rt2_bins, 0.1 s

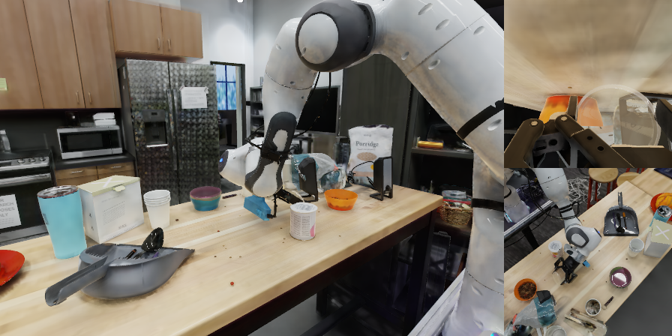R 567 -154 31, -14 -81 -57, 99 -17 -1, 78. Camera -27 520 385, 76 -60 -24, -63 -78 -2

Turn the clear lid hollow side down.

0 128 128 128 128 128 128 83
